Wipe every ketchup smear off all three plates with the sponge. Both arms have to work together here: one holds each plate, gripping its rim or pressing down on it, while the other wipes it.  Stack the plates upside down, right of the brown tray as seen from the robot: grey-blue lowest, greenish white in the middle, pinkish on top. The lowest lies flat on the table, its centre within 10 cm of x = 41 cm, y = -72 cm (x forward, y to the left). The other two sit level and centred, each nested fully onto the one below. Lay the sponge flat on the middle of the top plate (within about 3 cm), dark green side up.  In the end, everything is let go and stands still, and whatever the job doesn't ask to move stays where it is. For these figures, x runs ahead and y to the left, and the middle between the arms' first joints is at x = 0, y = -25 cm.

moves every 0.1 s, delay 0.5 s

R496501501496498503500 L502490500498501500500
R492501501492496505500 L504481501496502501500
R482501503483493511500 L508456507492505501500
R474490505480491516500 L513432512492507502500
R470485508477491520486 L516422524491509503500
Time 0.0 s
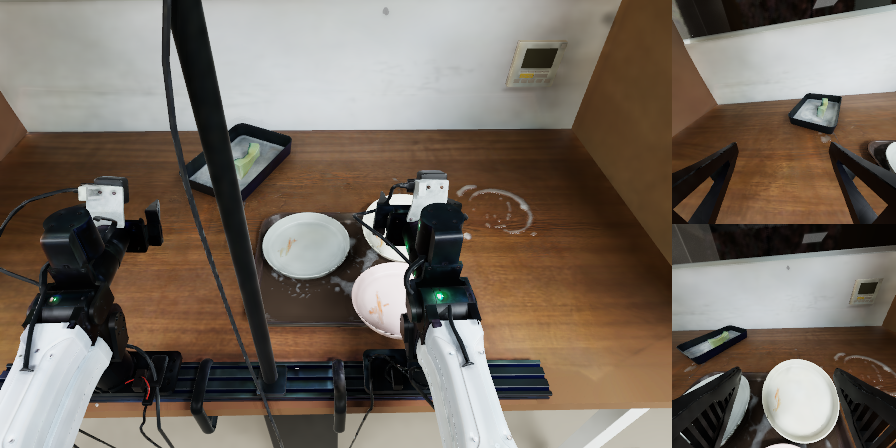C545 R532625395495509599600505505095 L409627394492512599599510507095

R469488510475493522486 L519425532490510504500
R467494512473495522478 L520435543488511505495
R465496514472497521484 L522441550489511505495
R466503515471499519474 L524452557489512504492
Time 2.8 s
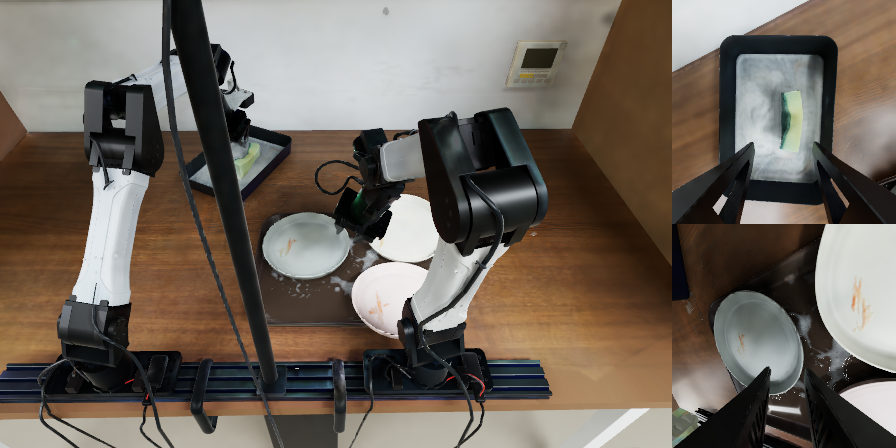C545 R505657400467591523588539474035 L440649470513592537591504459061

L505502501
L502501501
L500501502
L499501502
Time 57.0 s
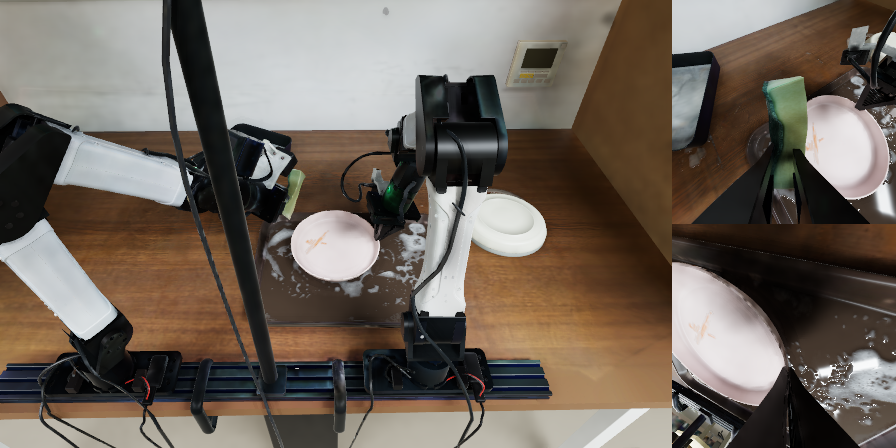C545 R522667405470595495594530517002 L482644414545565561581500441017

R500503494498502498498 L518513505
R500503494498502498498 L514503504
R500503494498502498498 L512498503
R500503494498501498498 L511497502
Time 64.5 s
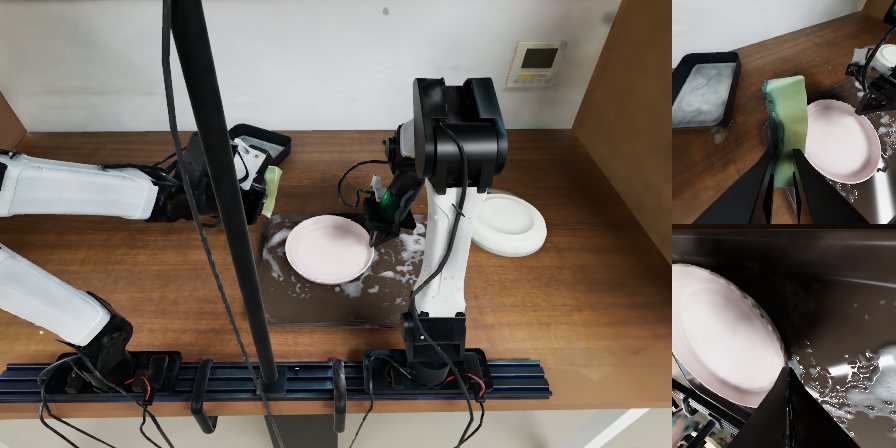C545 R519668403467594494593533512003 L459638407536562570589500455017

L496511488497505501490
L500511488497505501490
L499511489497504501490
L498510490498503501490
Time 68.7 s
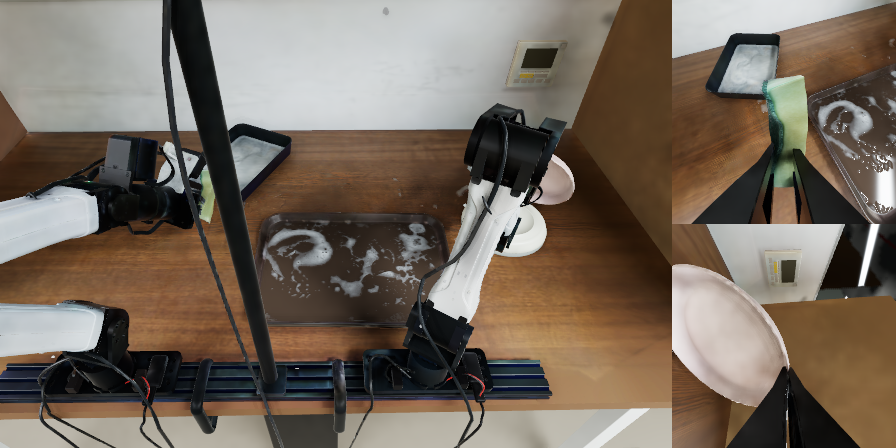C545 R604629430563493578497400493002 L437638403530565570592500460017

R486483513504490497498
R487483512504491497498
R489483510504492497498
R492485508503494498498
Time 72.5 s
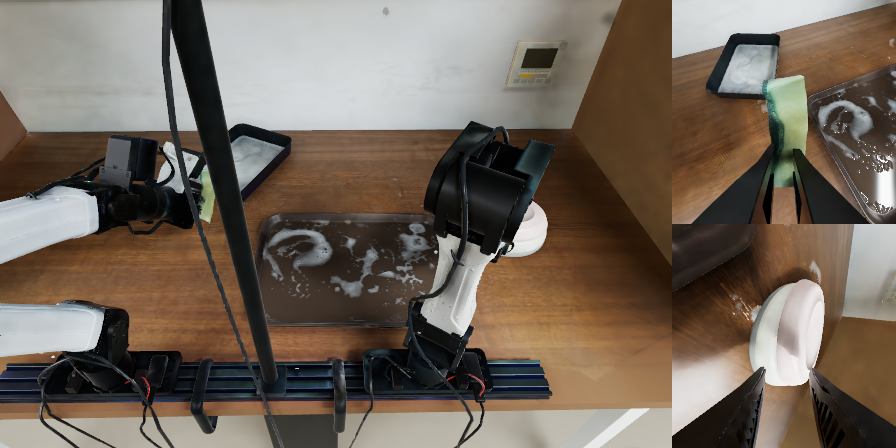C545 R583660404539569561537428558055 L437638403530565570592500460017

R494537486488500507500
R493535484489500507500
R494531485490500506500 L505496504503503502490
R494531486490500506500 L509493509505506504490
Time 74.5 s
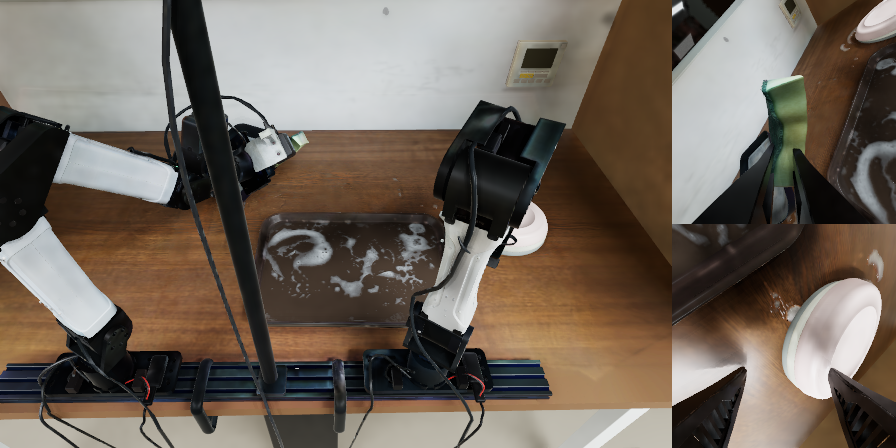C545 R580665401525589539548454575084 L479625427559529576539571442017

R480437521499501509500 L563524486534514520490
R463443527499502514500 L561531482533513519490
R443462526496504519500 L548537483526510517490
R434478525493506523500 L537540485520508516490
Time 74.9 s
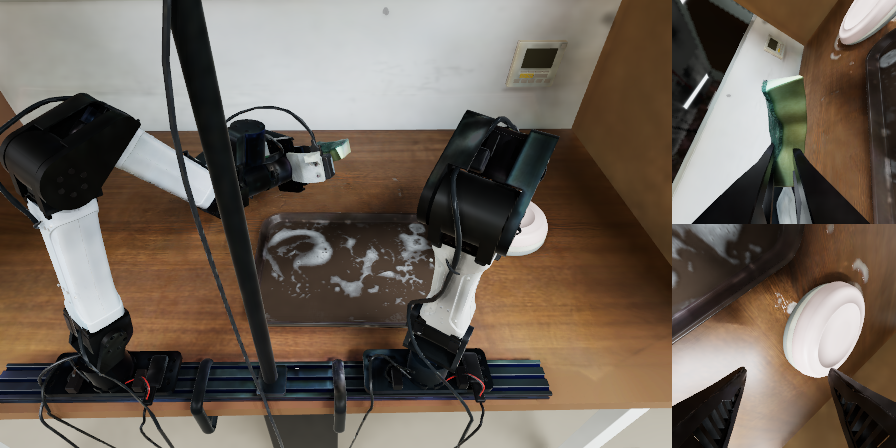C545 R578652398523590536548457576084 L499627427569516570515592464017

R425497519487508524500 L523530491513505512490
R423506515483509523500 L516519495509503508490
R428516510481508519500 L512506498506502503490
R436523506480508515500 L511499499504501501490
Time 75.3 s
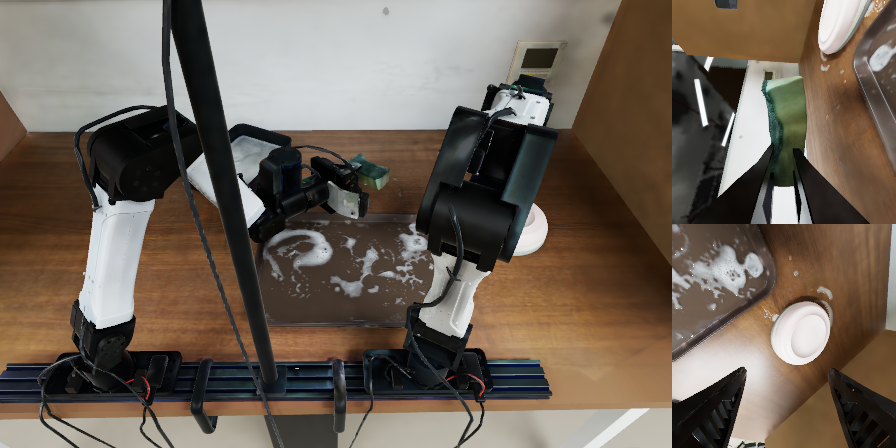C545 R568628405514592536551462578084 L517637422578507563495600494017

R456526501483506510500 L510498498503501500490
R472525498485504506500 L510498498
R487518496489503504500 L510498498
R494513496492502503500 L510499498
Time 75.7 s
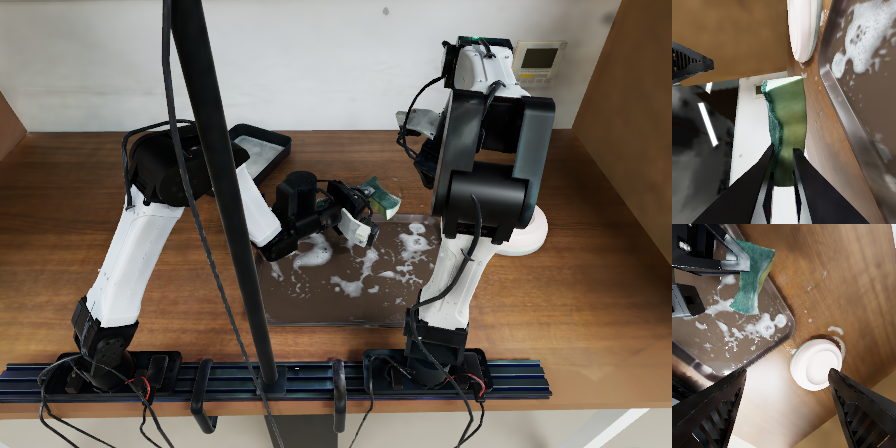C545 R540625412493598521558487581084 L520647420579510561485599503017

R497510496494501502500 L507500498
R497509495494501502500 L504501499
R497509495494500501500
R498509495494500501500
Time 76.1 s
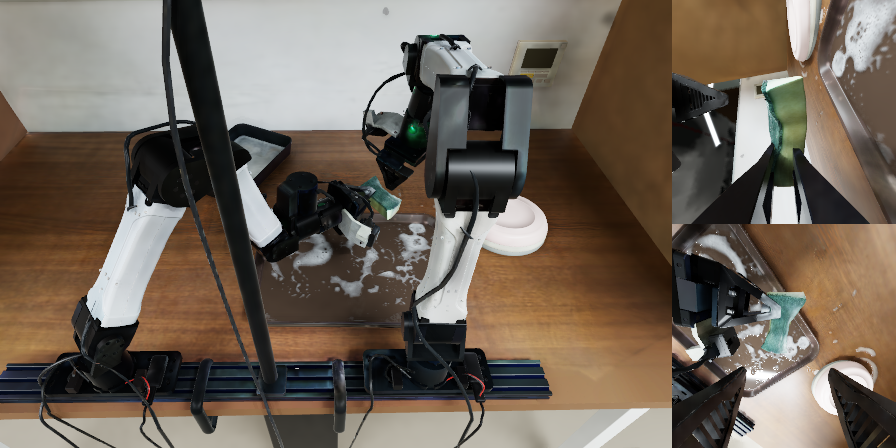C545 R531630413488599511561498579084 L521646420579510561485599504017

R498508497496500501500
R499506498
R499503498
R500503498
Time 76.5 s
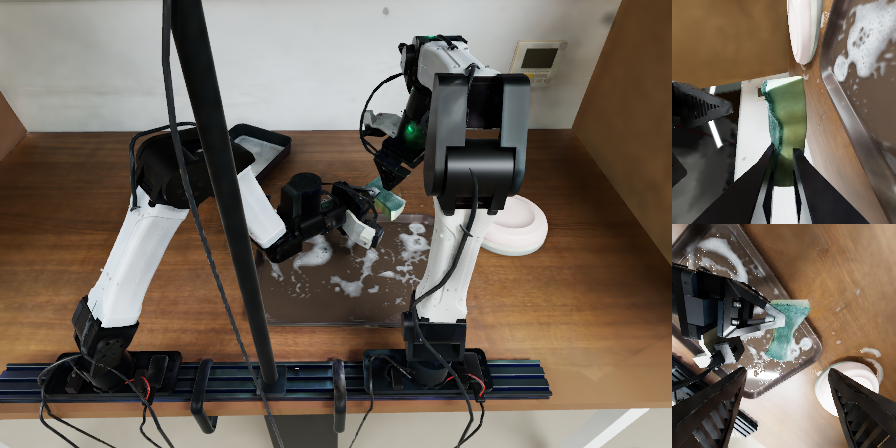C545 R531630412488599510562500579084 L523646420579509560484599505017

R500503498
R500502498
R500502498
R500502498
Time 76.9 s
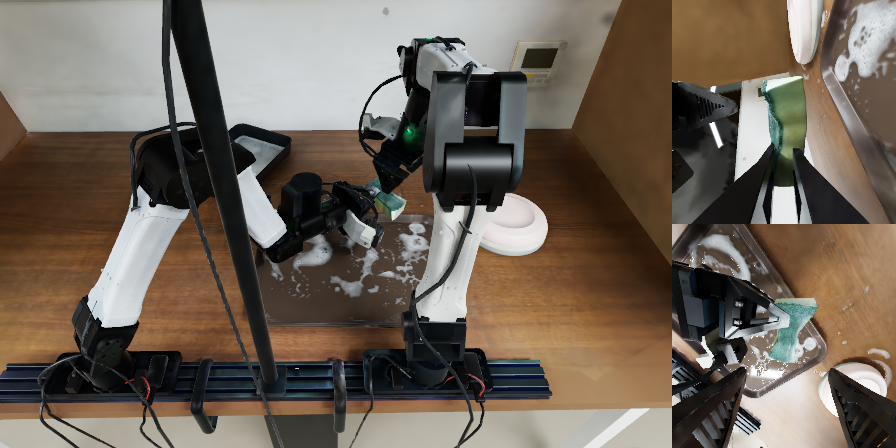C545 R531631412487599508562502579084 L523646420579509560485599506017

R500502498
R500502498
R500502498
R500502498
R500502499
R500502499
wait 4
R500508499499504500491
R499516497499508501491
R498525497498511501488
R498527499499512501492
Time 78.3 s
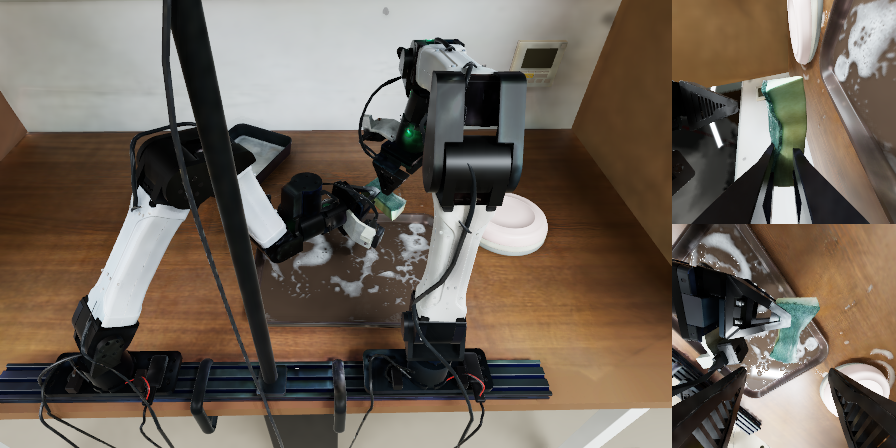C545 R531632412487599507562503579084 L523646420579509560485599506017

R497526501500509500500
R496526501500506500500
R497520502500503500500
R498516501 L500498500
R499510500 L500494500
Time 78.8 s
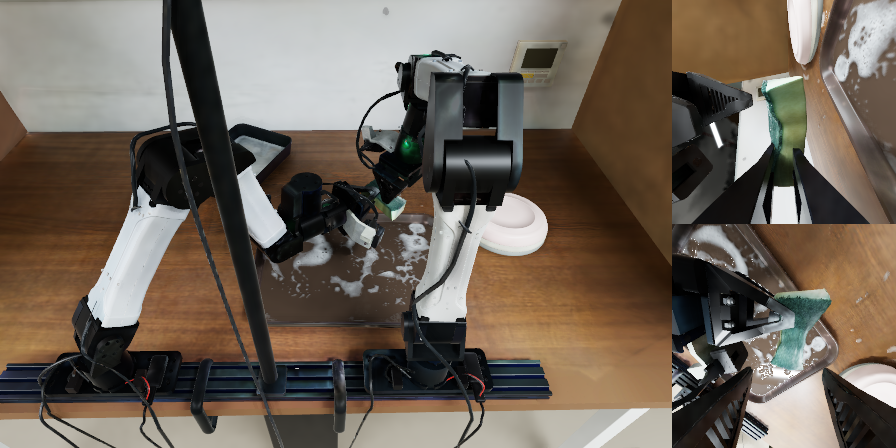C545 R530640410487599505568506573068 L523646420579509560485599506017

R500507500 L501493500
R500505498499500500460 L501492500
R499503498499500500460 L500492500
R494502496498500503460 L500493501
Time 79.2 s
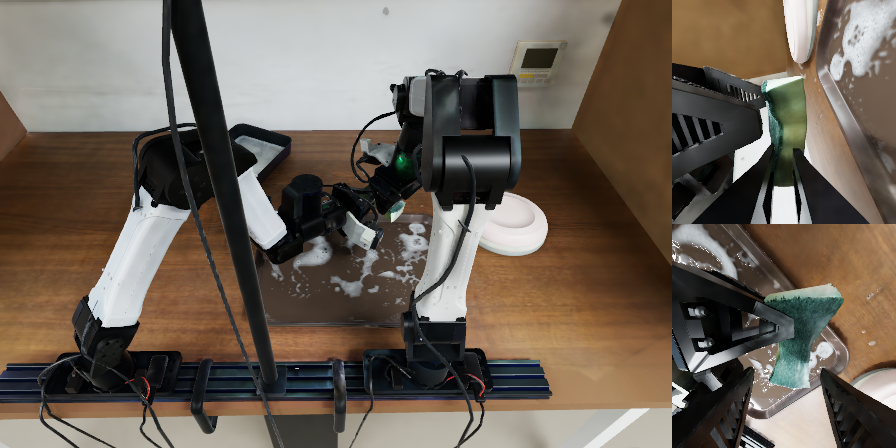C545 R529647411487599506571505570068 L522648420579511561483598505017

R491502495498499504460 L500493501
R492502495498499504460 L499493501
R492502495498499504460 L499494501
R492501496498499504490 L499494501
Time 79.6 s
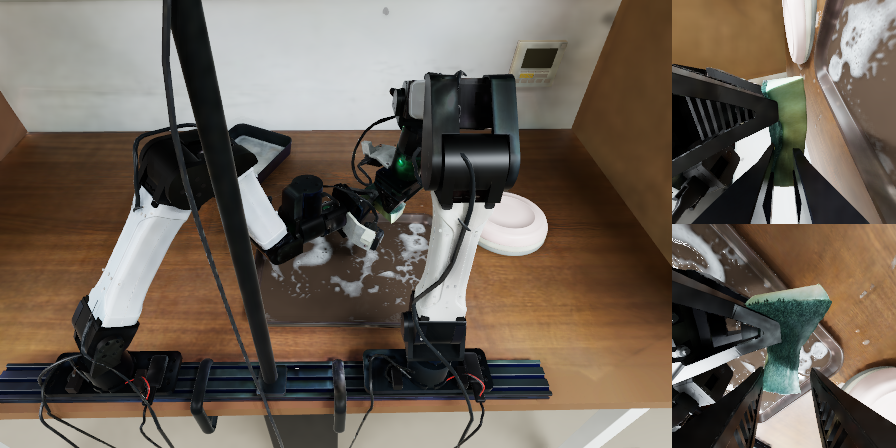C545 R531648412491599508572501569044 L523648420579510560483598505017

R492501496498499504490 L499494501
R492501496499499504490 L500494501
R493501496499499503490 L500494501
R493501497499498503490 L500494501
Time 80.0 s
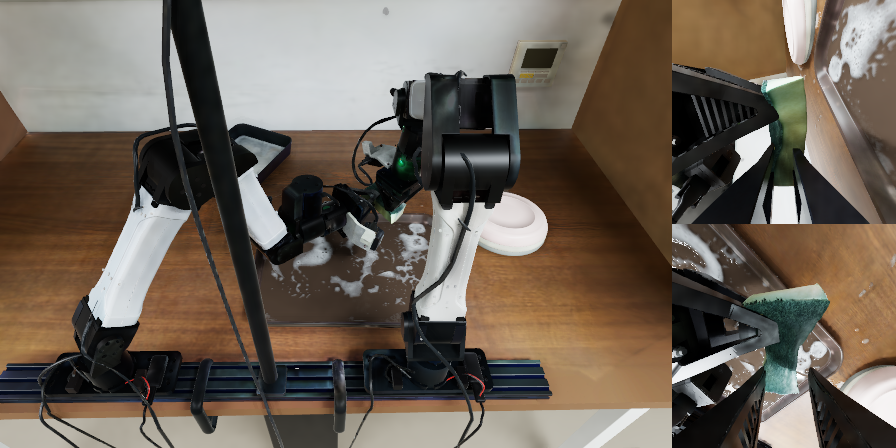C545 R531648412491599508573501569044 L523648420579511560483598505017

R493500498499498503490 L500493501
R493500498499498503490 L500493501
R493500498499498503490 L500493501
R493500498499498503490 L500493501
R493500498500498503490 L500493501
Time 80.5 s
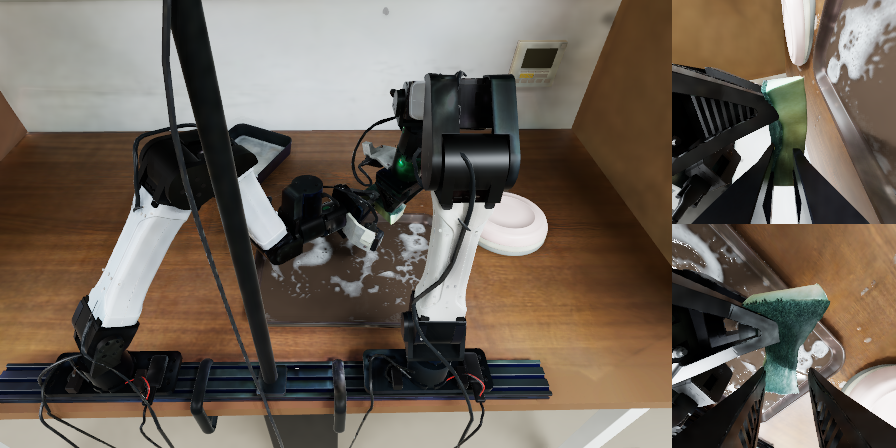C545 R531648412491599508573502568044 L523648420579511560483598505017

R493500498500498503490 L500493502
R493500498499498503490 L501494502
R493500498499497503490 L501494501
R494500498500497503490 L501494501
R494500498500497503490 L501494502
R495500500500498503533 L501494502
R496500501500498503533 L501494501
R497500503501491502526 L501494501
R506500507503485497500 L500503501
R508501507503487496500 L500509501
R509500509504491496500 L500510501
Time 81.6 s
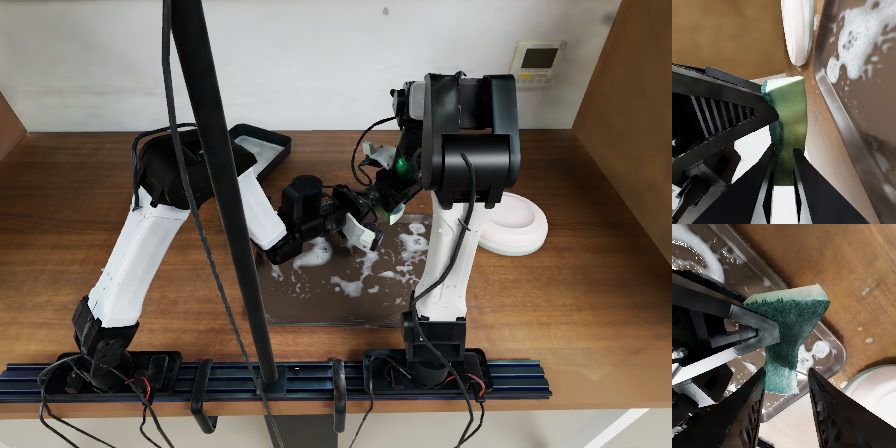C545 R531648412489599507574503568048 L523648419579511560483598505017

R509497509504496496460 L500510501
R510497509504498496460 L500510500
R505496506502498498460 L499511501
R501496504501498499460 L498511502499498503490
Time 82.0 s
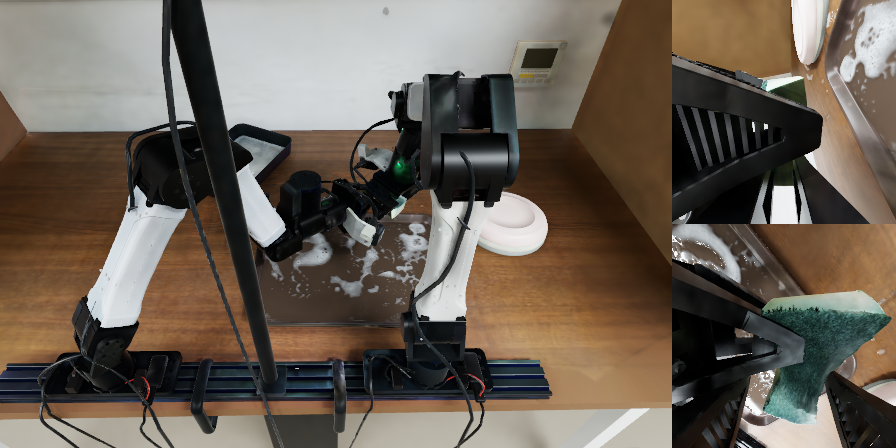C545 R528649410484599504566508575076 L523644420580508560486599506017

R501496504502498499460 L498511502499498503490
R501496504502498499460 L498511502499499503490
R501496504 L498511502
R501496504 L499510501
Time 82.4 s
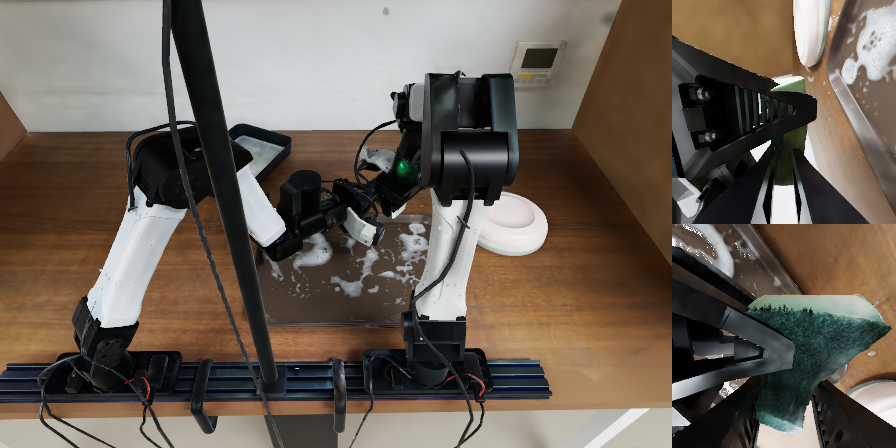C545 R530650412487599506565504576044 L523644419581507559487599507017

R501497503 L499511500
R501498502 L499511499
R501498501 L499512499
R501498501 L499511499
